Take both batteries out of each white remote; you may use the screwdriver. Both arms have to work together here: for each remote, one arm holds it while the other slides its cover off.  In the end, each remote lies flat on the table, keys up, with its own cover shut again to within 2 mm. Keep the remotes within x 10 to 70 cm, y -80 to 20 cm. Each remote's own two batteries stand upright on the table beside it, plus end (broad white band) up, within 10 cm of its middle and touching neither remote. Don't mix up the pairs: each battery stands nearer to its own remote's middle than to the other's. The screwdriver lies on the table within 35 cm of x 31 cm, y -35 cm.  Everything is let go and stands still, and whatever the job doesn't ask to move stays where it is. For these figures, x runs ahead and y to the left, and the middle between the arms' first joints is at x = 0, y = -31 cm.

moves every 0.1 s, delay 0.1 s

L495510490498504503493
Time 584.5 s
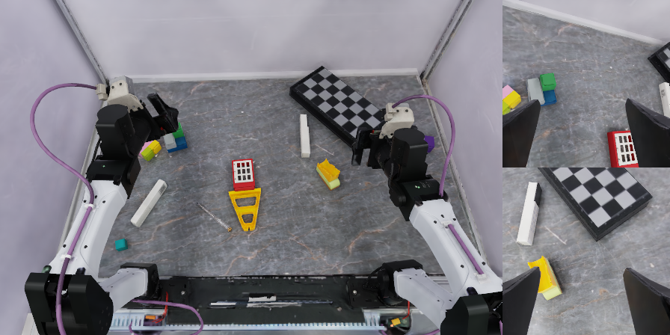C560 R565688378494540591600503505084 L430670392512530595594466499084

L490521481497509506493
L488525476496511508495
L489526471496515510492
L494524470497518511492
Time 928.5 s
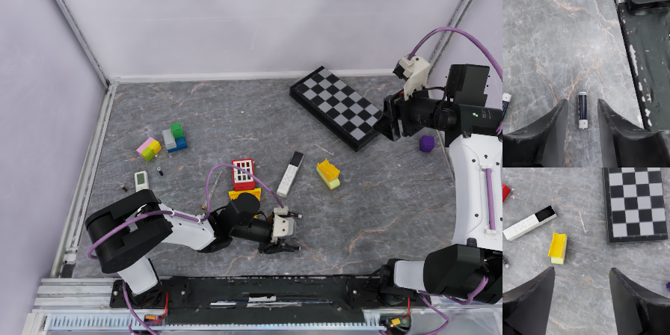C560 R565664378451555567581502558055 L517723323591540488487501401029

L500501502
L501501502
L501500502
L501500502
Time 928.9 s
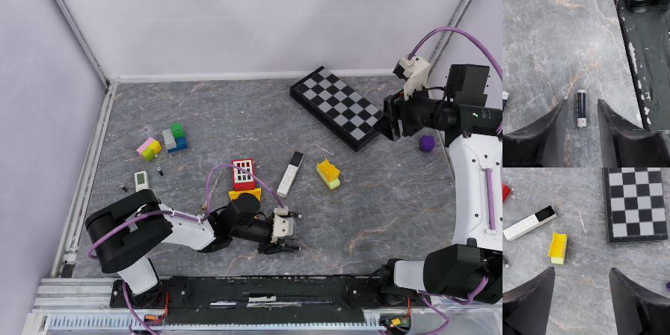C560 R565664378451555567581502558055 L517724323590541488487501401029

L501499502
L501499502
L501500502
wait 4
L500508501
L499514501
L499519501
L498515500
L497512500
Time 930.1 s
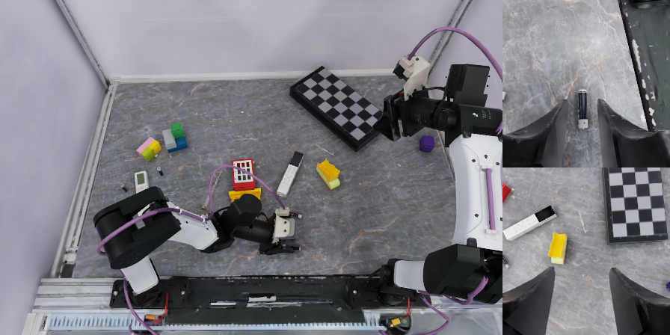C560 R565664378451555567581502558055 L518728323590542488487500401029

L496510499
L495513499
L493516498
L492516498
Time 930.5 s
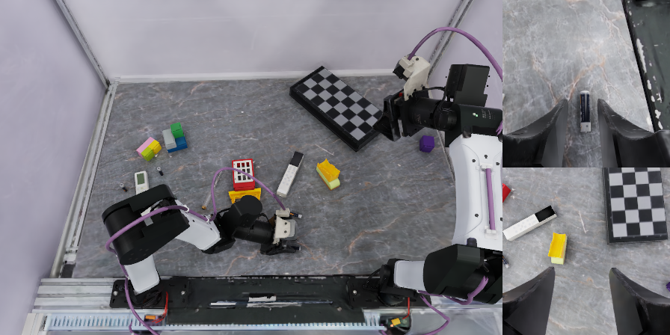C560 R565664378451555567581502558055 L518729324591540488487501401029

L492515498
L493512498
L493509499
L493507499
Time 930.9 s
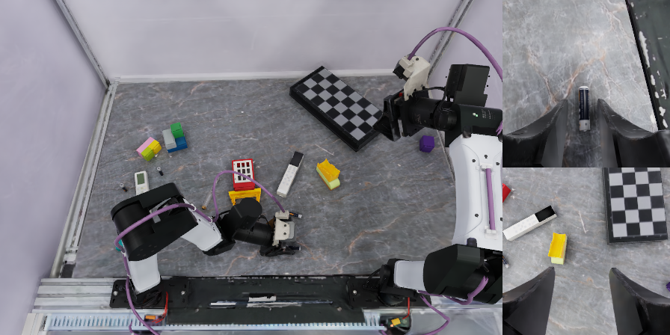C560 R565664378451555567581502558055 L518732324591541488487501401029

L493506498
L493507498
L492508497
L493507497
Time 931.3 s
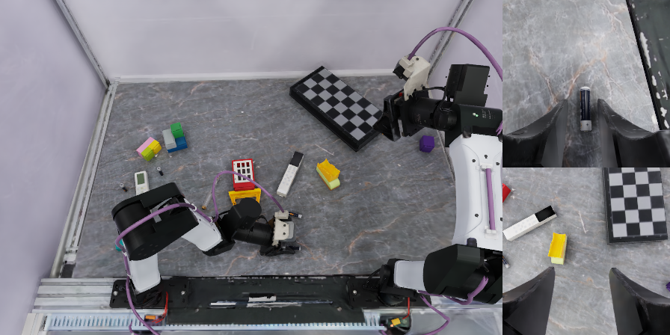C560 R565664378451555567581502558055 L518732324591540489487501401029

L496504498
L497503498
L498503498
L498503499
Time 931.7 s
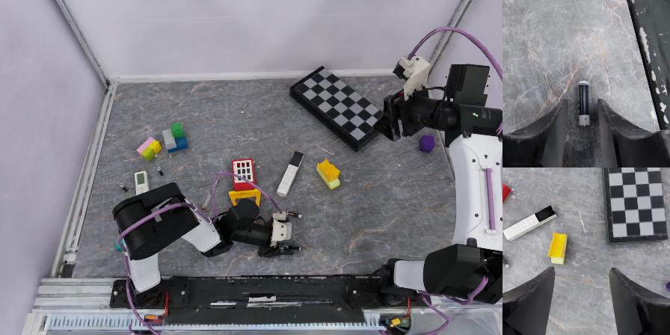C560 R565664378451555567581502558055 L517733324591540489487502401029

L498503499
L498503499
L498503498
L498503498
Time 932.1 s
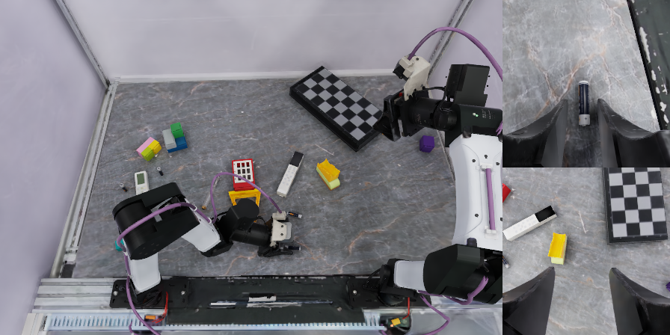C560 R565664378451555567581502558055 L517733324591540489487502401029

L499503498
L498503498
L499503499
L499503499
L499503499
L499503499
L499503499
L498503499
L499503499
L499503499
L499503499
L499503499500500501472
L499503499500500501472
L499502501500499501483
L499502504501497501492
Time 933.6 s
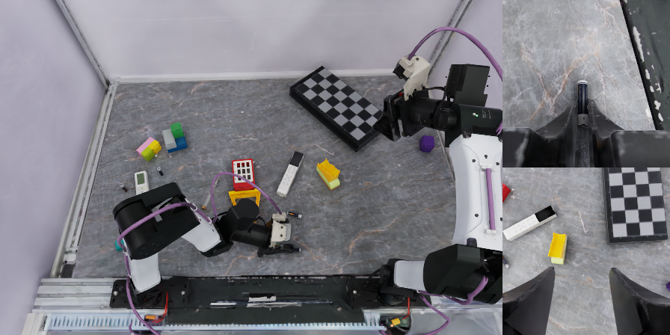C560 R565664378451555567581502558055 L517733322591539486485500401009

L499502504501497501492
L499502504501497501492
L498483508503499504492
L497464513505501507492
L497456519508504511492
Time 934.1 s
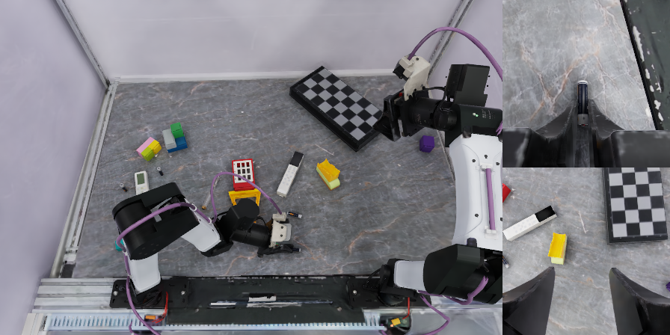C560 R565664378451555567581502558055 L516732323590542486484500401009

L499453523511506512492
L500461526514509513492
L495473525515511517492
L491479529516512518492
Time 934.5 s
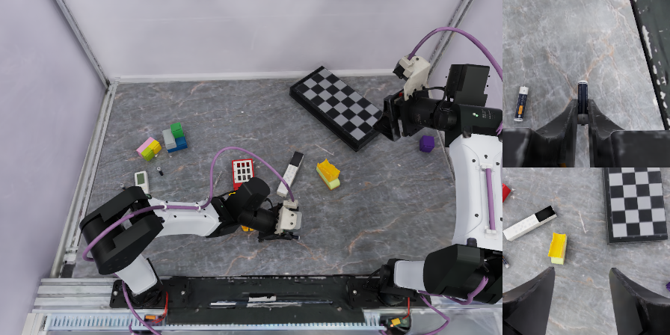C560 R565664378451555567581502558055 L516723329582556485479505402009

L491481534517513518492
L492486535517514518492
L492492533516514519492
L492492530517514519492
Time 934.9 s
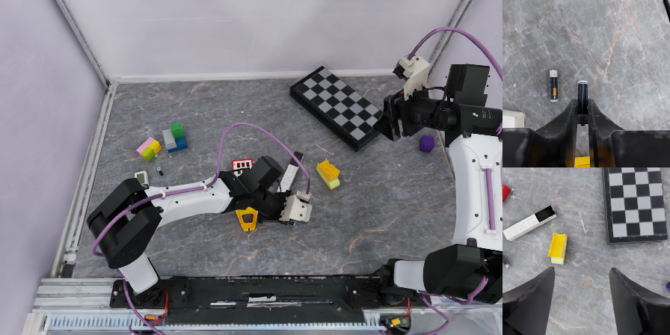C560 R565664378451555567581502558055 L513720339564576484463511408009

L493489531517514518492
L494487533518514517492
L495486534518514517492
L495487534518513517492
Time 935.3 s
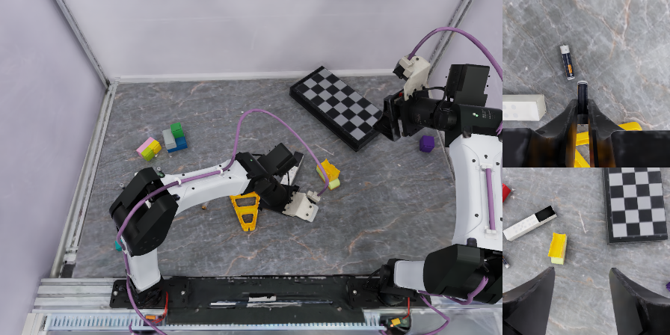C560 R565664378451555567581502558055 L511721346543589487448513415009

L496486534518513517492
L496486534518513517492
L497485535519514517492
L497484534519514517492
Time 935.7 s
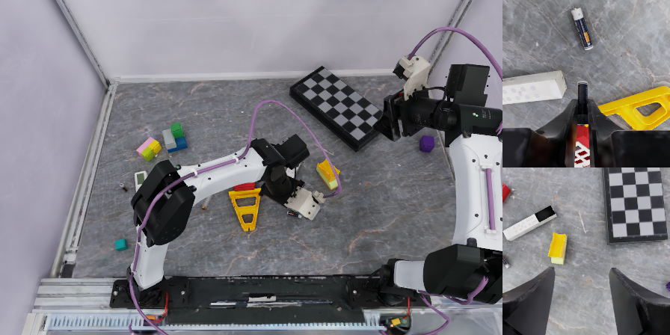C560 R565664378451555567581502558055 L509722355526596494437512423009

L498484533519514518492
L499484532518514518492
L499484533518514518492
L498484534518514518492
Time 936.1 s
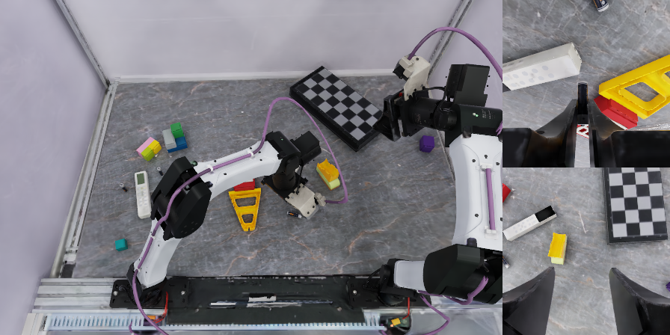C560 R565664378451555567581502558055 L507722363505600505426507434009

L497483535519514518492
L498486534519514518492
L500489532519514518492
L502495526516511512492
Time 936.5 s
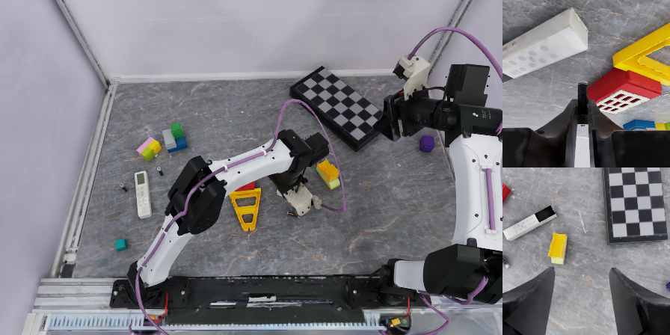C560 R565664378451555567581502558055 L504723372484597520416497446009

L504499521514509507492
L506495516511505501492
L509498512509503498492
L511499510508502496492
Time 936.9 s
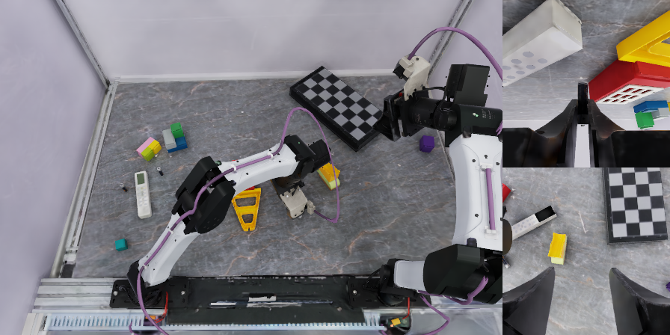C560 R565664378451555567581502558055 L502726375476593527413491451009

L511502508507501495492
L511503507506501495492
L512502507506501494492
L513501507506501494492
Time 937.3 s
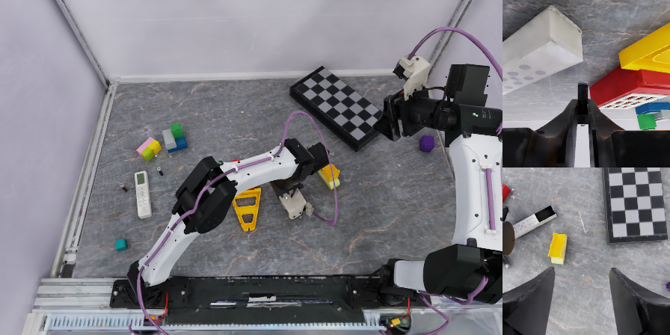C560 R565664378451555567581502558055 L502729376476593528413492452009

L512501507506501494492
L512499507506501494492
L512497507506500495492
L512493507506500495492
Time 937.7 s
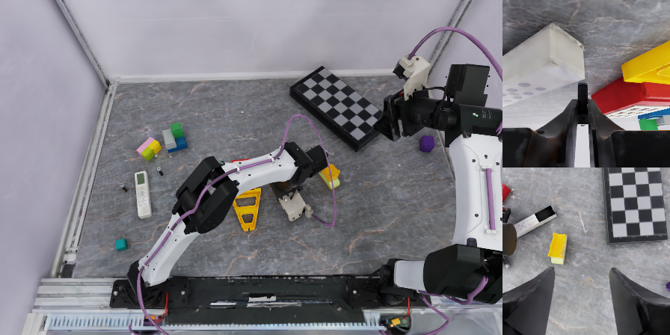C560 R565664378451555567581502558055 L502732376476593529412492452009

L512491507506500495492
L512490507506500495492
L512490507506500494492
L511490506505500495492
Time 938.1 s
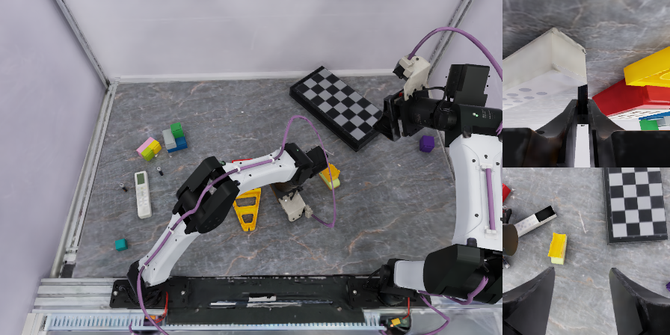C560 R565664378451555567581502558055 L502732376477593530412493452009

L509491504504500496492
L506491503503500497492
L504492502502500497492
L502492502
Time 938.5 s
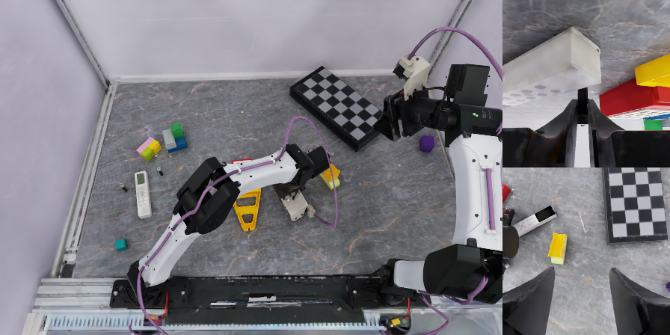C560 R565664378451555567581502558055 L504732377479592532412496453009

L501493502
L500493501
L500493501
L500493501
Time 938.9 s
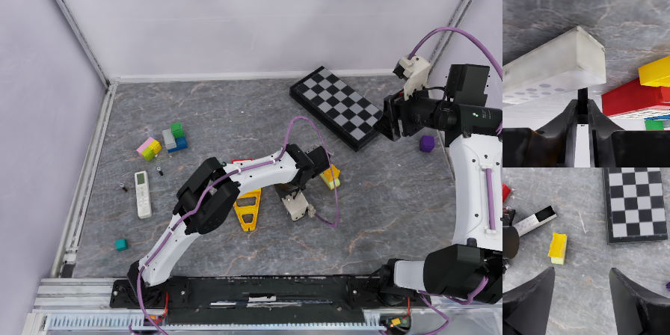C560 R565664378451555567581502558055 L505732377480592533412498453009

L499495500
L499498500
hold
L498503499
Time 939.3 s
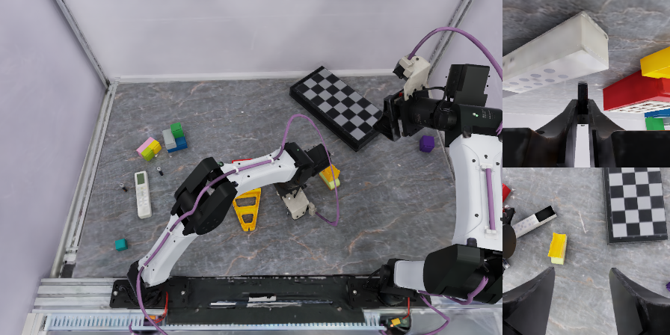C560 R565664378451555567581502558055 L505729378481592534412500453009

L498503499
L499506499499499502492
L499509499
L499511499498500503492
L499514500498500503492
L499517500497500503492
L499517499497499503492
L499517499497500503492
L500517498497500503492
L499517498497500504492
L499517498497500504492
L499517498497500504492
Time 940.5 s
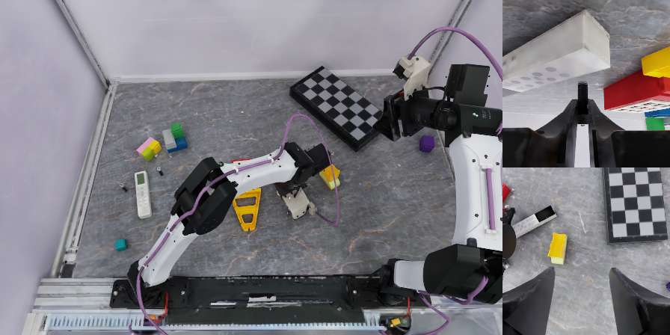C560 R565664378451555567581502558055 L506729378482592534412500453009

L498516498497500503492
L498510498
L499504498
L500504498
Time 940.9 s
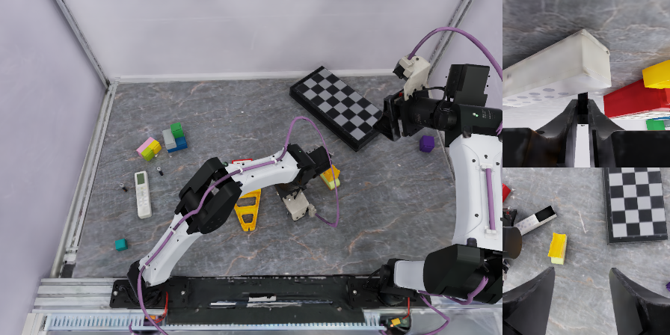C560 R565664378451555567581502558055 L505732378479592533412497453009

L500503498499500500528
L500503498499500500528
L500503498499500500524
hold
hold
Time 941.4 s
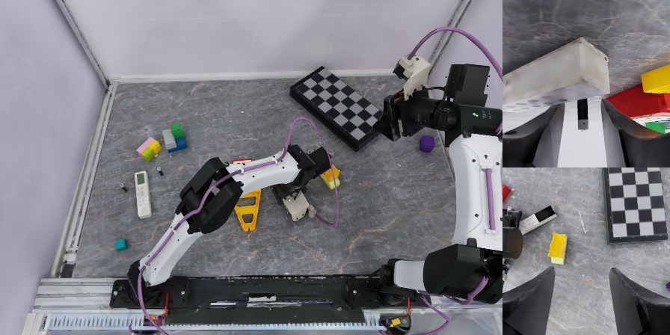C560 R565664378451555567581502558055 L505734378479592532412496453035

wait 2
L499492500501500499500
L499485500502500498500
L499468500502500498500
L499450500
L504442494501496496500
L511438488501492493500
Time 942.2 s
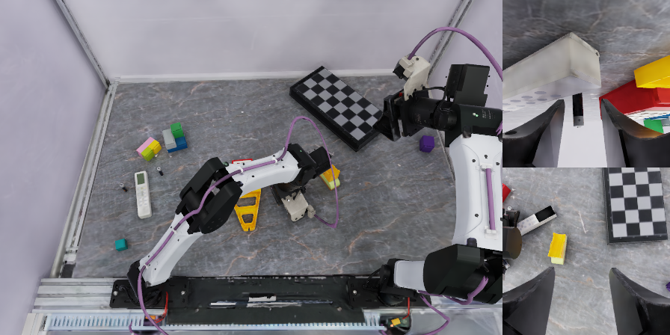C560 R565664378451555567581502558055 L505731377477592531412494453035

L516453475500486492500
L518471461497482493500
L519488453494479494500
L518502450492476495500
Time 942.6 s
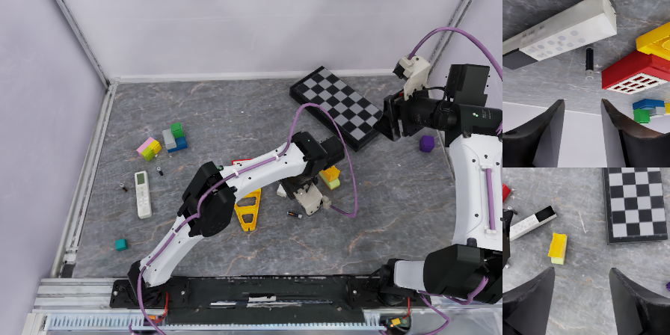C560 R565664378451555567581502558055 L512717372483594529418503443035

L516509451492474495495
L515508452493474493495
L516504456494475492494
L516501461495478491500
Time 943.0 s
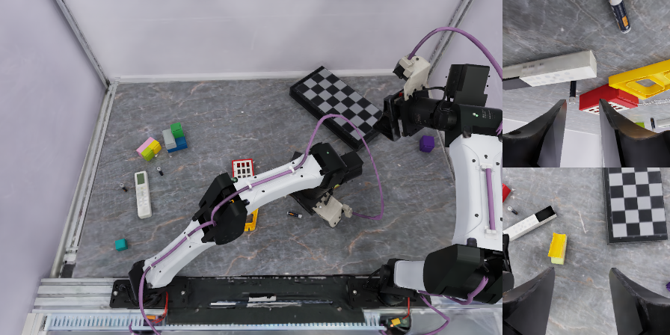C560 R565664378451555567581502558055 L518720359483597519431502427031

L516501468496481492500
L511502477497486494500
L508506484497490497500
L506509490498493498500
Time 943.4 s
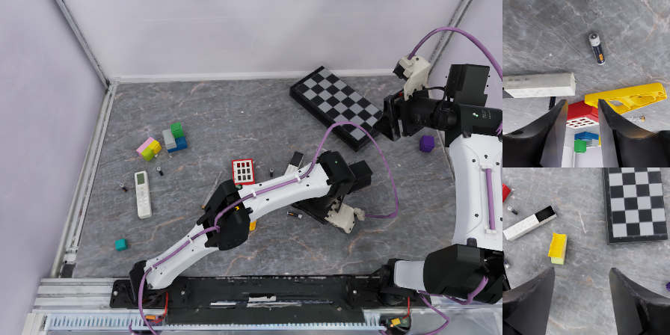C560 R565664378451555567581502558055 L521721350487598513444503417029

L506511493498495499500
L505511494499496500500
L506510494499497499500
L507509495
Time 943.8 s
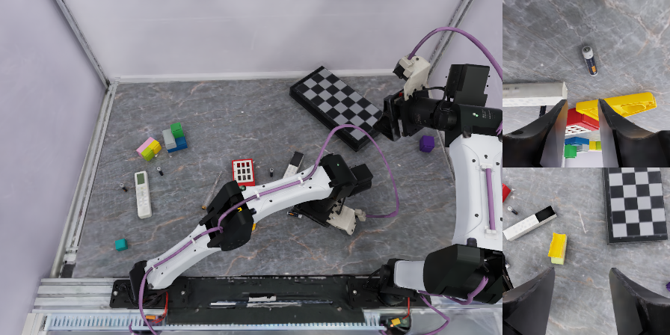C560 R565664378451555567581502558055 L521725349485598510449501414029

L508507495500498498500
L508508495
L507507495
L507506496
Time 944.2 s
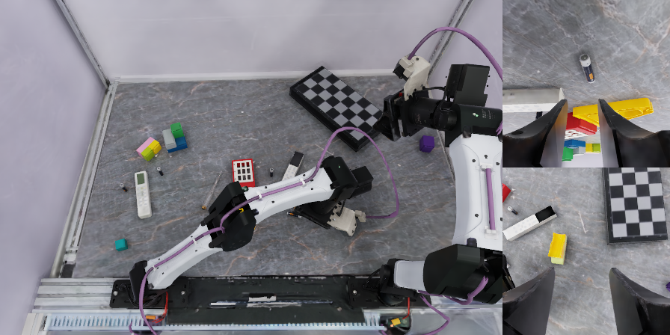C560 R565664378451555567581502558055 L522726348485598509450500413029

L506504497
L505503497
L505503497
L504503497
L504503498
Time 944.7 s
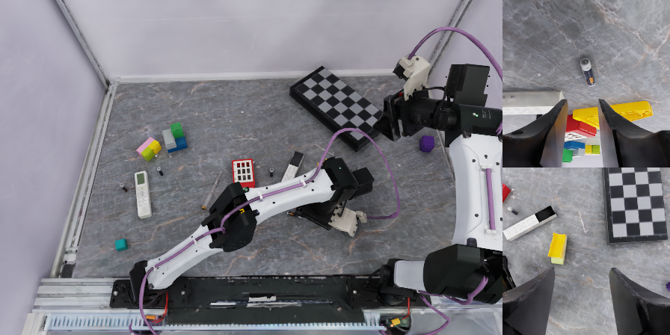C560 R565664378451555567581502558055 L522727348486599509451501413029

L502503498
hold
hold
hold
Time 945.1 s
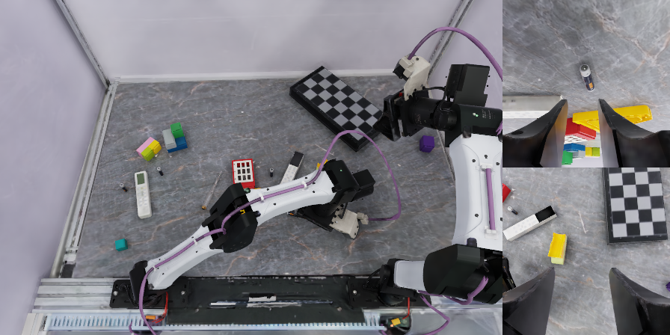C560 R565664378451555567581502558055 L523728347486599509451501413029

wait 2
L499506500499499501500
L499512499
L499517499499499502500
L499516499
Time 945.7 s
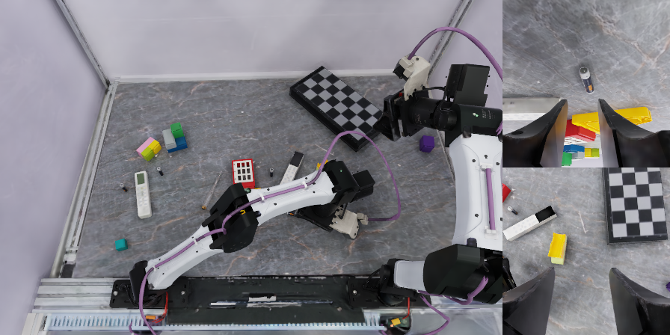C560 R565664378451555567581502558055 L523729347486599509451500413029

L501513500
L501511499499499501500
L501510499
L501511499
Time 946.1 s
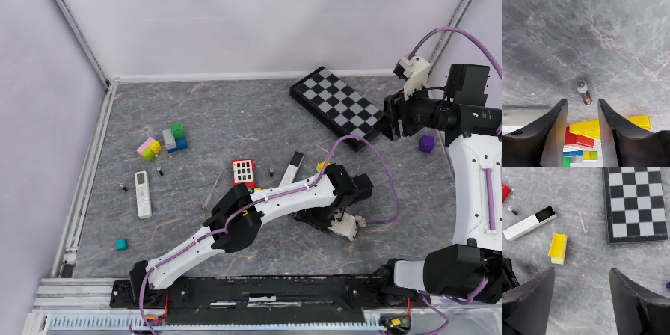C560 R565664378451555567581502558055 L523733346484598508452499412029

L501510500
L501510499
L500508499
L501505500
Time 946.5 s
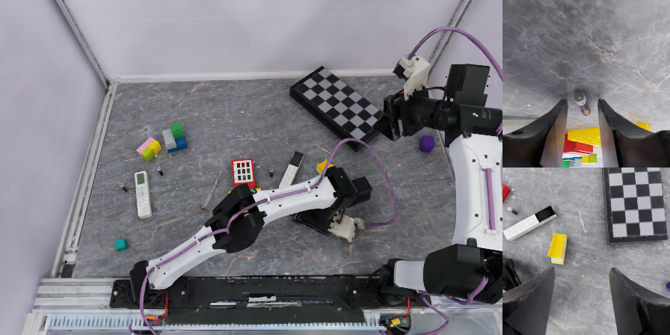C560 R565664378451555567581502558055 L522737346483598507452498412029

L502501500
L502501500
L502501500
L502501500
L502501500
L502501500
hold
L501501500500500500471
L501501500500500500471
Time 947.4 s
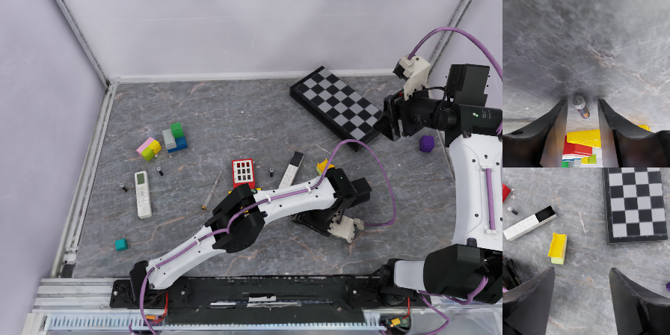C560 R565664378451555567581502558055 L522737346483598507452498412024

L501501499499500500483
L500501500499500500492
L500501500499500500492
L500501500499500500492
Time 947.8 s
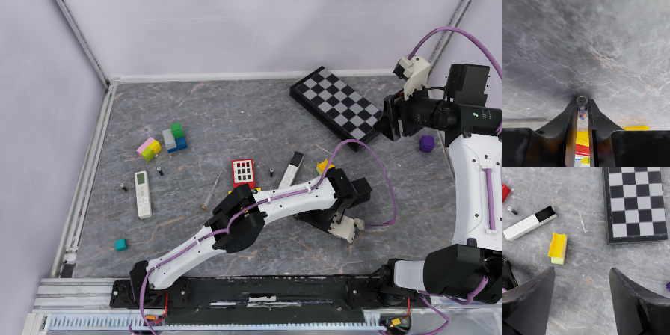C560 R565664378451555567581502558055 L523737346483598507452498412009

L501482502501497497492
L502463504502495494492
L502459505504491490492
L501457507506488487492
L500458508509485483492
L503458511511483478492
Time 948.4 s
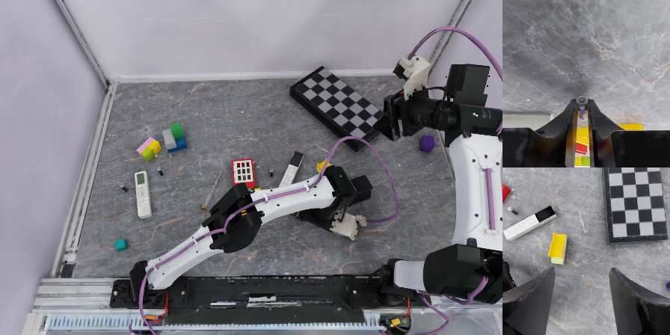C560 R565664378451555567581502558055 L523734345487599507458501409009

L507461515513481475492
L510463519514480473492
L512466523515479472492
L512468525515478473492
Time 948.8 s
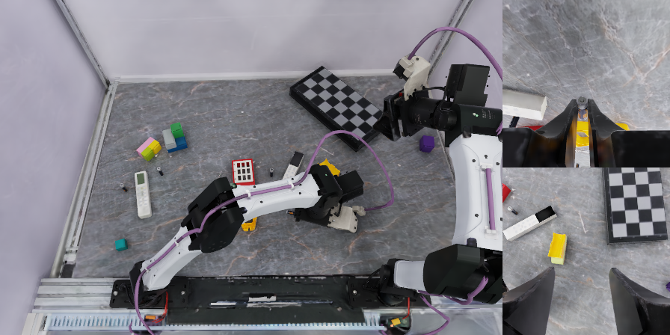C560 R565664378451555567581502558055 L522728345502599513472513405009

L512468527516478473492
L513467529516478472492
L512466531517477472492
L512465532517477472492
